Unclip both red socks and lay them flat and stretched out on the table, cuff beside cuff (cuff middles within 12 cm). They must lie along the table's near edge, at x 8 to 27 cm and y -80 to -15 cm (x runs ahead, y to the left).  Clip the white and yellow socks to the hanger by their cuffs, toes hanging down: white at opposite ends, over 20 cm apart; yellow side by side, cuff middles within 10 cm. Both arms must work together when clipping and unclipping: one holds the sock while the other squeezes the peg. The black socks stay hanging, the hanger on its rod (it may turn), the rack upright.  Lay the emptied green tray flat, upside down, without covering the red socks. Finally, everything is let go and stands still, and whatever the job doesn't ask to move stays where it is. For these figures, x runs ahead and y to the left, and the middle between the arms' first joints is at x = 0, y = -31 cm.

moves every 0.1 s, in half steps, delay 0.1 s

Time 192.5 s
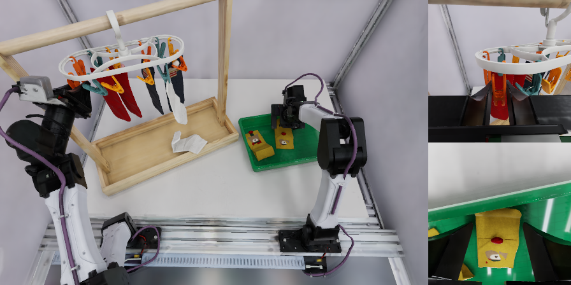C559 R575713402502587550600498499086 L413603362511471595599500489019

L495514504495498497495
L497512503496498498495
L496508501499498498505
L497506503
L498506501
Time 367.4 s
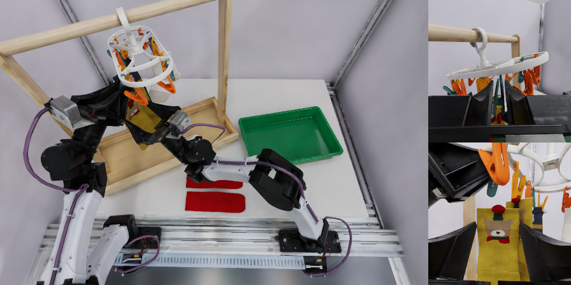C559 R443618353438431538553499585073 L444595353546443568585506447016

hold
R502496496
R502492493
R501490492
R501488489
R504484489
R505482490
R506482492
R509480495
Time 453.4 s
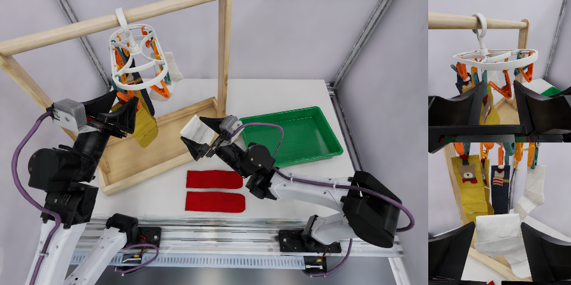C559 R479632348424466555559498581079 L446597346536460584592499461048

R448418474516480531500 L504484507507498499500
R449424472515480529500 L504484507507498499500
R461426476515482527500 L504482505507498499500
R460424479514482528500 L501480504509498498500
R472432480513484524500 L498480501509496498500
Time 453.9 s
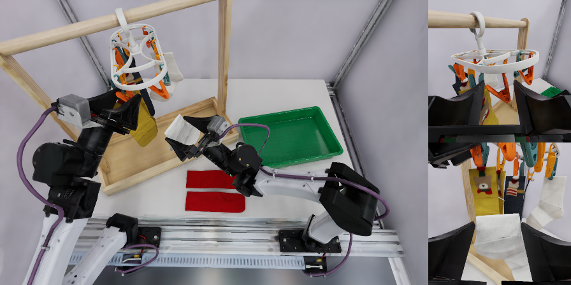C559 R469629346422458547552499585079 L447597348537460584591499460048

R477438480511486522500 L497482500509496498500
R481440482510488521500 L496484495507496499500
R479440481510488521500 L496484495507496499500
R481444482509488519500 L496484495507496499500
R483446483509488519500 L496484495507496499500
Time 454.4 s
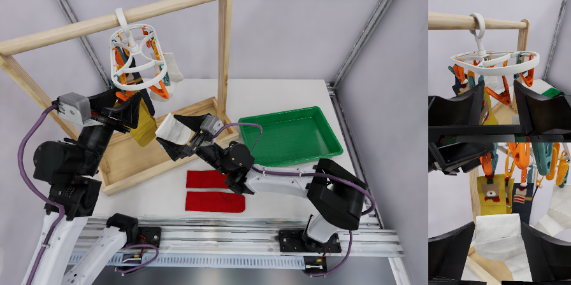C559 R464626345422453542548499588079 L447596349536460584592498460048

R484446485509490519500 L496486495507498499500
R484446485509490519500 L496490498
R488448484509490516500 L497494497
R494450484507492515500
R498450486507492515500
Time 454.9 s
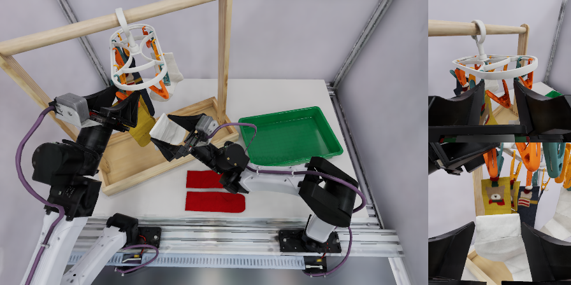C559 R460625344422451539545499589079 L447594348535457583592499460048

R499452487506494513500
R501452489506494513500 L498504501
R501454489506494513500 L501504502
R501454489506494513500 L503504500
R502460490505494512500 L501504502
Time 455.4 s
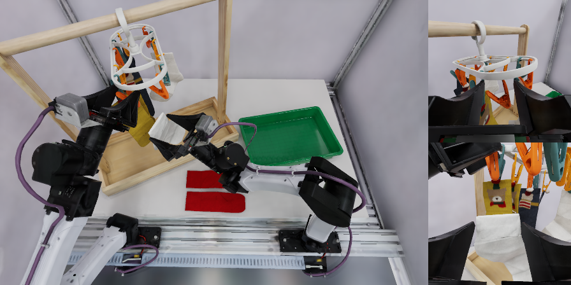C559 R460622343423448537544499590079 L447594348535456583592499461048

R502476493502496509500 L501504502
R502490496 L501504502
L503504500
L503504500
L501504502
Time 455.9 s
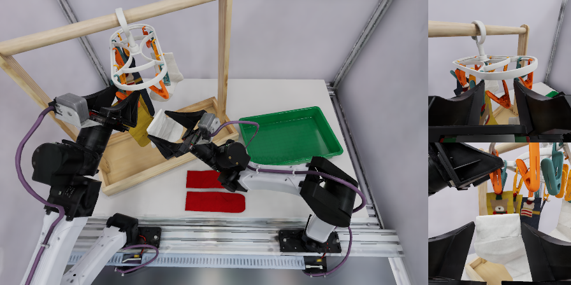C559 R460619342424445535542499591079 L447594348535456583592499461048

L501504502
L501504502
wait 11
R488500505501500502500 L498504501498500501494
R479498510501498504500 L497504500498500501494
R471496515501498507500 L497504500498500501489
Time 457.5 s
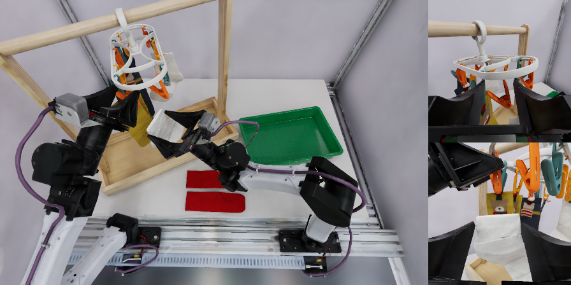C559 R459618343425444535542499591079 L447594348535456583592500461043

R466500516499498508500 L500504500498500501492
R469498516498496510500 L503504500498502501489
R472492514499496511500 L503504500500502503491
R476488513501496513500 L504504499500502506489
R478488511501496513500 L506502500501500507489
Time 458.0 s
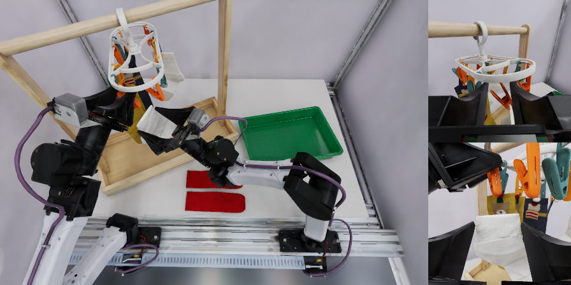C559 R452618346426441534541501591079 L446594348535456583592500461033

R485492507499498511500 L504502499501500504490
R488492508499498508500 L504500499502500506489
R490492506499498508500 L504500499501498507489
R490490506501500510500 L504500499502500509494
R488492508501500510500 L506500498502500509494
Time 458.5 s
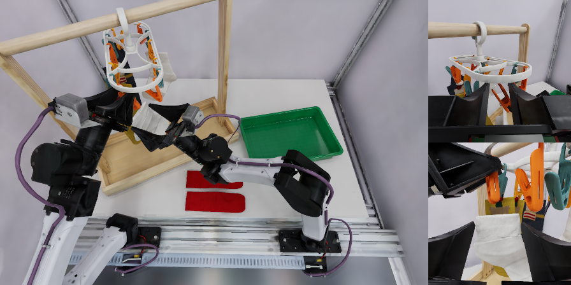C559 R449616347429438532539503592079 L447594348536456583592502461029

R487496509499500508500 L506498498502500509494
R489496509498500507500 L509498498501500507504
R495496507500502506500 L506498498502500506500
R500498506 L506498498
R501500504 L504498499
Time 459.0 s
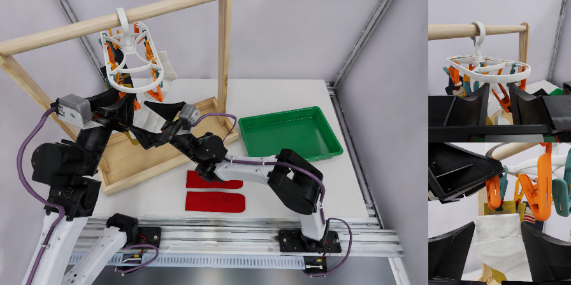C559 R447615348430436531539503592079 L447594348536457582592505462029

R501502504 L504498499
R502504506 L503498497
R502504506
R502504506
R501502504
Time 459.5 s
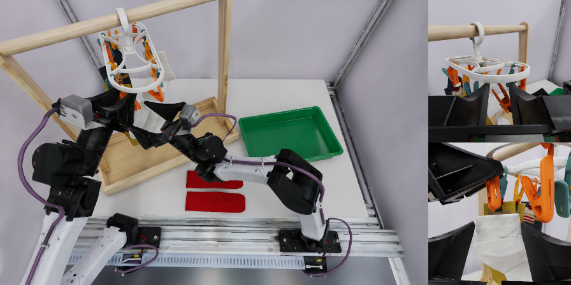C559 R447615348431435532539503592079 L447594348537457582592506462029

hold
hold
hold
hold
hold
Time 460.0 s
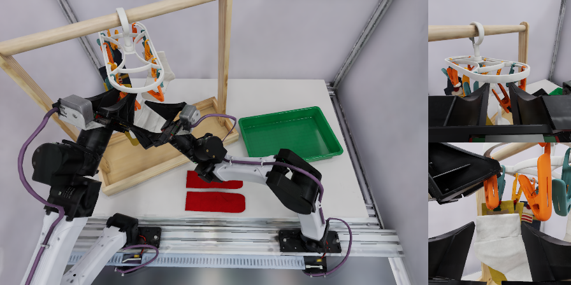C559 R447615348431435533540504592079 L447594348537457582592507462029

L497498500499500498514
L497498500499500496500
L496498501498500494500
L493494501498500491493
L493496501499500490500
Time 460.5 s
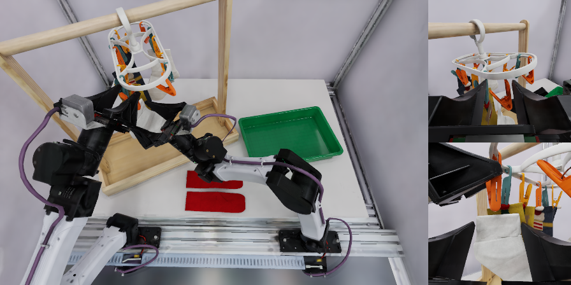C559 R447615348431435533540504592079 L448595348537458583592506461040

L493496501498500489500
L494496500498500489508
L494498500498500489509
L494498500499500490513
L494500500501498492507
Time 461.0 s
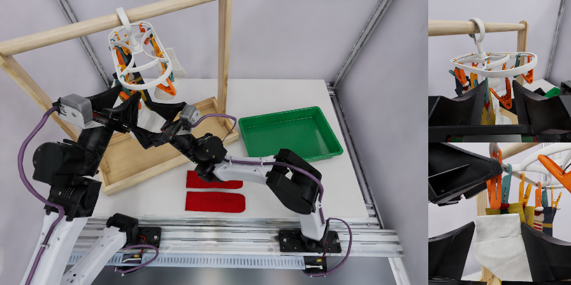C559 R447615348431435533540504592079 L448595348537458583592502460046

L493500501500498494505
L494500502500498494500
L493502504500496494500
L494502502
L493502504
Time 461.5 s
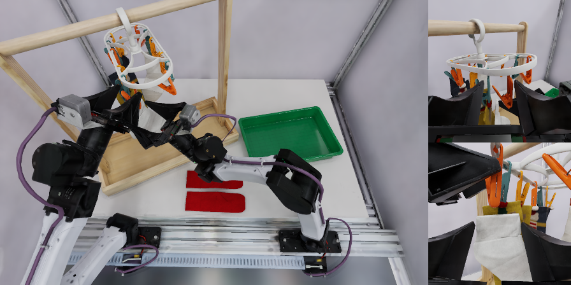C559 R447615348431435533540504592079 L448595348537458583592502460050

L494502502
L497502503
hold
hold
hold
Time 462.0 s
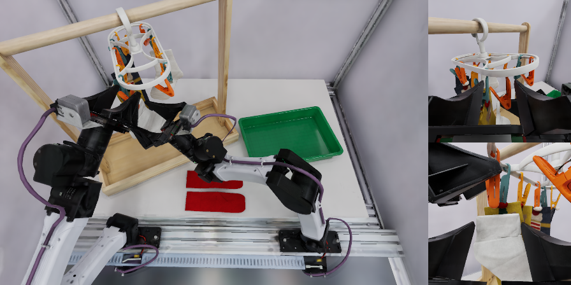C559 R447615348431435533540504592079 L447595348535457583592500462050

hold
hold
hold
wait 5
L501502502503498500500
L500502500504494499500
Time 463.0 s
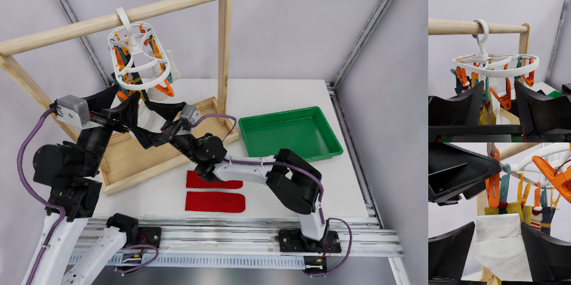C559 R447615348431435533540504592079 L447595348534456583592500462050

L500502500506490498500
L497496500509486498500
L490492501511480498500
L486492502511478498500
L483492502511478498500
